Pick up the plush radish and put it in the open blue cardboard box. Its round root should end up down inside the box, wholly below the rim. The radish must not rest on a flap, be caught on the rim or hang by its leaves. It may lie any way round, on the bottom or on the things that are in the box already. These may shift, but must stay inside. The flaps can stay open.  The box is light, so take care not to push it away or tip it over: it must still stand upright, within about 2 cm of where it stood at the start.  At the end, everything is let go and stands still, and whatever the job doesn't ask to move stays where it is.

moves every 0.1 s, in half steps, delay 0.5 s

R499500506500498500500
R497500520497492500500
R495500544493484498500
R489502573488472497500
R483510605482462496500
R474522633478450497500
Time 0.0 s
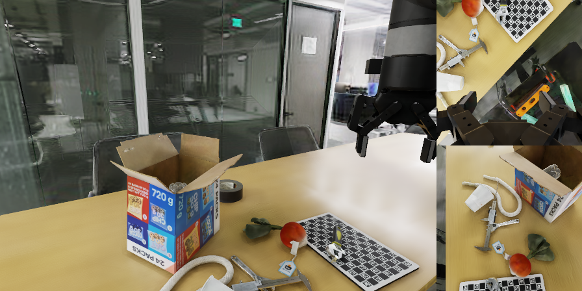C516 R571535352500600499596500470085

R465540661475442496500
R456562682470434497500
R446590696468428497500
R438622705464422499500
R428652705463420500500
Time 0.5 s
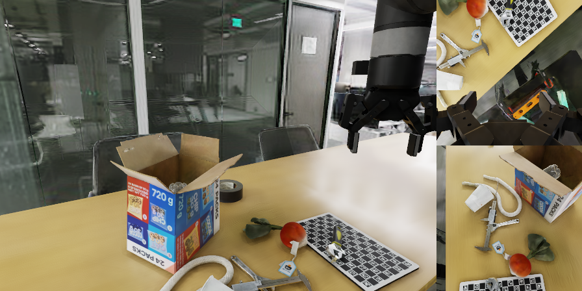C516 R570535362501600494598498482085

R443628654471438501500
R438648645470440503500
R434666633470440503500
R429690630468438504500
R426708622466436505500
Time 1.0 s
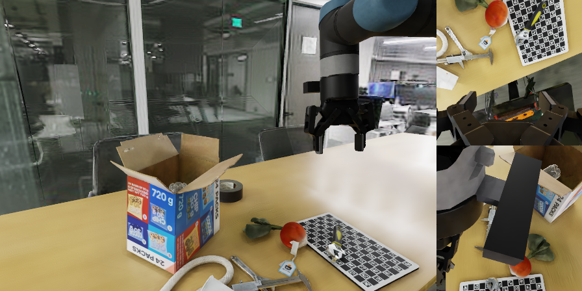C516 R563547390507598480598497519085

R429710605468440504500
R436698585471446504500
R446670562475456503500
R460630540481468504500
R474586522487480502500
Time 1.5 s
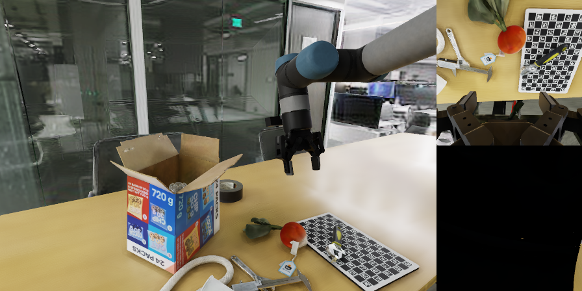C516 R553570413514594468587503549085

R486552511491488502500
R492530503494494499500
R497516500
R498510497
R499508496
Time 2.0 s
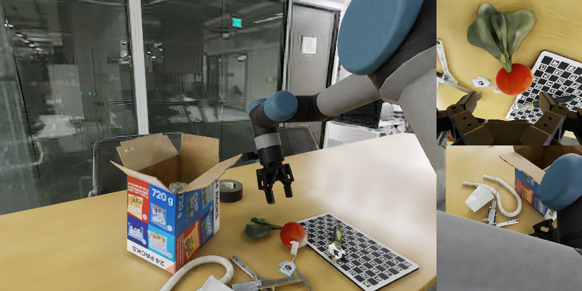C516 R545595424520590461573513567085

R499506496
R500504497
hold
hold
hold
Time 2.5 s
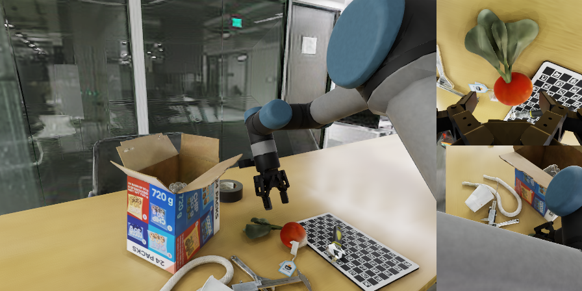C516 R544599425522589460571514569085

hold
R496510495501500502485
R494520492501500502485
R490532487501500502485
R486538485
R488534487501502502495
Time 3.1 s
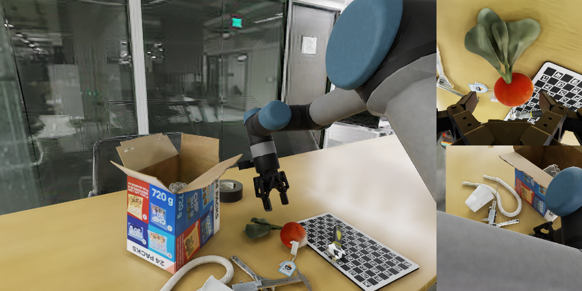C516 R544599424522589459571514569085

R492538489500502500482
R493542490500502500482
R494546492500502500482
R495548494
R495542494500500500491
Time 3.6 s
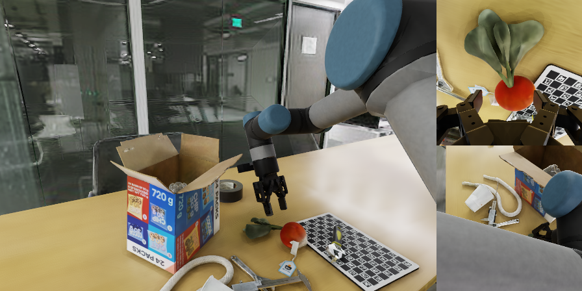C516 R543603423521589460571514569070

R496532495500500500485
R498524497500500500485
R498518497500500500460
R500514497500500500460
R500510497500500500460
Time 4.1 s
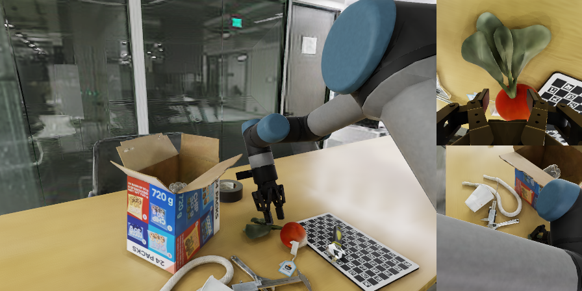C516 R542609422521589460571514569052

R500508497500500500463
R500504497500500500473
R500504497500500500486
R508480494500500500487
R516454491500500500487
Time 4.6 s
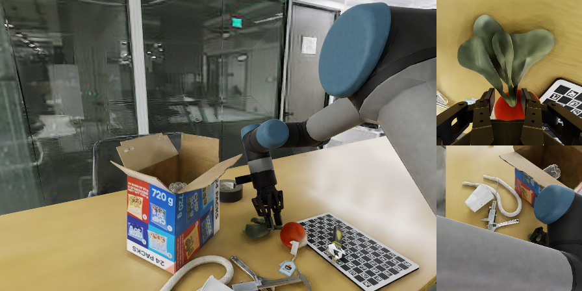C516 R542612422521589460571514569027

R526410485504496505490
R537372483509492508490
R542342479516486515490
R544324475521482522490
R533358481519484519490
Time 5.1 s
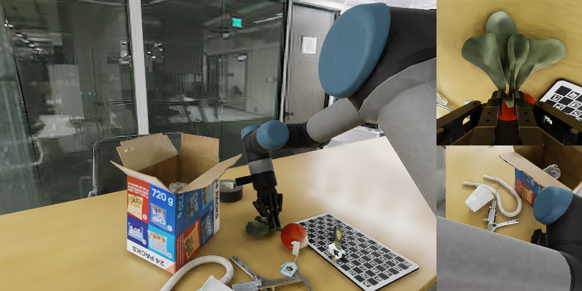C516 R542612421521589460571514569013

R529354479521482522490
R525350477525480524490
R517334472529476529490
R512320469534472532490
R507356475526478525490
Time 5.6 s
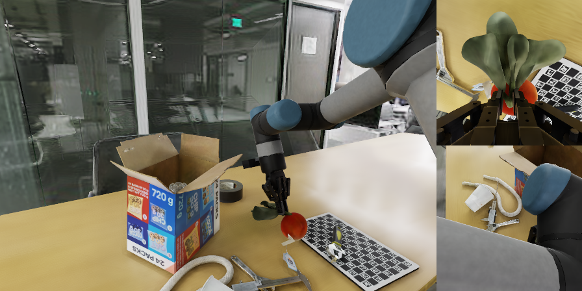C516 R548592418518592466566514574013

R493354473529476529490
R483350470531474529490
R465340469534470532490
R448330466536468535490
R455366473529474529490
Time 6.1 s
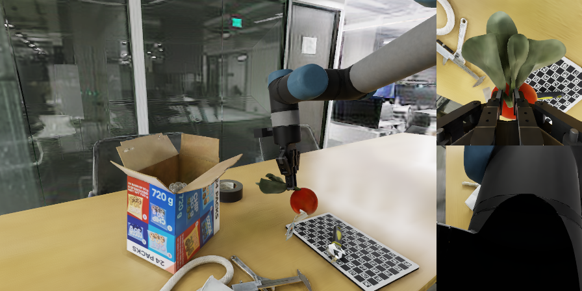C516 R550570414508598480555512583013

R438368474530474530490
R424370474533472531490
R401366477534470532490
R383362477536468535490
R404390481527476527490
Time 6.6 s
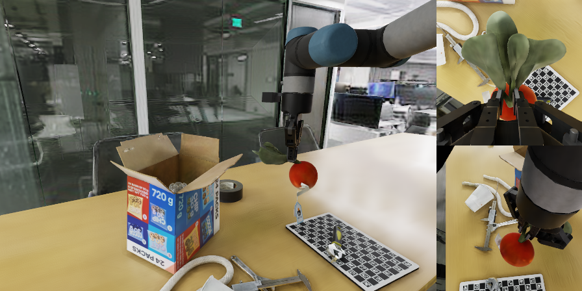C516 R546549410494600496541506591013

R395392486527476527490
R387390489529476529490
R370384492531474529490
R395404496525480524490
R388400496525478524490
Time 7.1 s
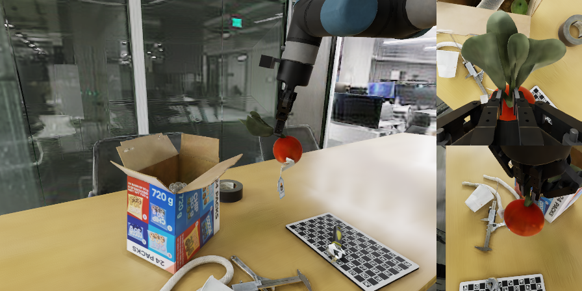C516 R533531406478597509527497596013

R380396499524480522490
R367388502524480522490
R355382506519484519490
R386406505514490512490
R383404507509494508490
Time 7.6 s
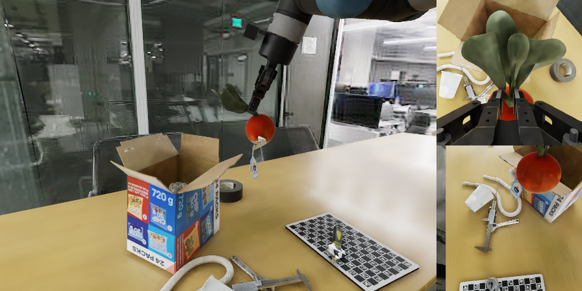C516 R516518405464592518516487598013

R382402508505496504490
R370394512
R377396512
R388404511
R422428508
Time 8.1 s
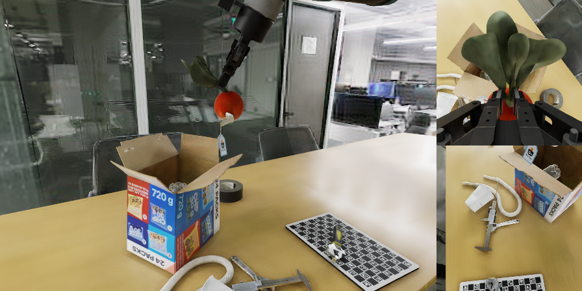C516 R497504406454586523510479597013

R449452505
R472470503
R486482501
R494488499
R497490500
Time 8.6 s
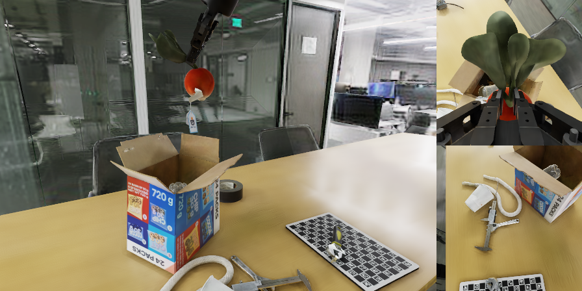C516 R480490408454586523509478597013

R500492500
R500494500
hold
hold
hold
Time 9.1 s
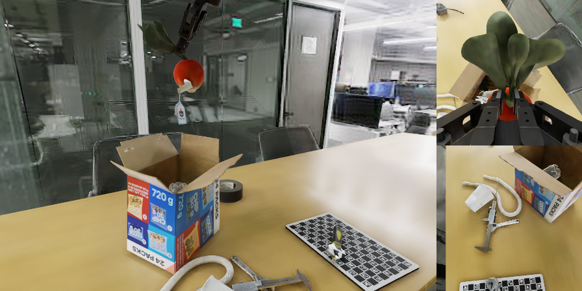C516 R476487408454586523509478597013

hold
hold
R498540517499500498490
R487640557496500491490
R481778596491500484490
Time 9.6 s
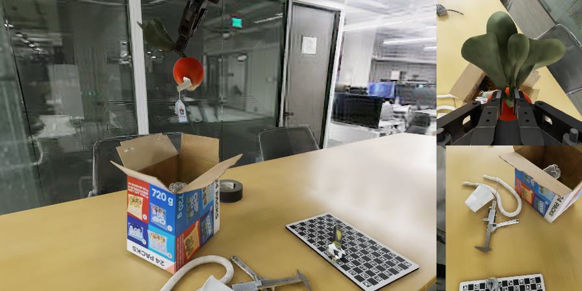C516 R476486408454585524509478597013

R484760589491500484490
R491710569493500488490
R500786570491498482490
R503726550492498486490
R513822550490498480490
R515758534491498484490
R525798524491498482490
